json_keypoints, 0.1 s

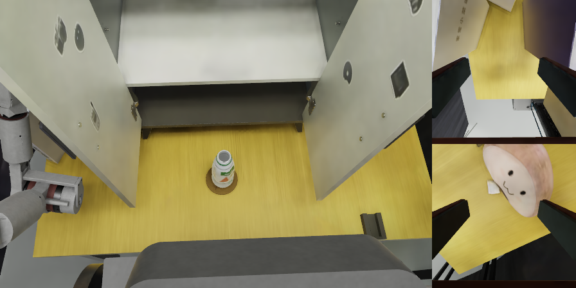R 520 -426 211, 7 10 -99, 89 -46 2, 78. L 468 400 287, -1 -1 -100, 1 -100 1, 78. Camera 50 29 1076, 38 -1 -93, -3 -100 0
{"right": {"points": [511.6, -438.5, 329.7, 476.7, -403.3, 209.9, 563.6, -448.9, 211.4]}, "left": {"points": [469.1, 401.2, 406.5, 467.9, 351.3, 286.9, 467.1, 449.4, 286.2]}}

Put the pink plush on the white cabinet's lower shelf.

{"right": {"points": [546.6, -441.2, 325.0, 503.7, -418.8, 204.7, 599.1, -442.0, 206.4]}, "left": {"points": [469.2, 401.2, 406.5, 468.0, 351.3, 286.9, 467.1, 449.4, 286.2]}}
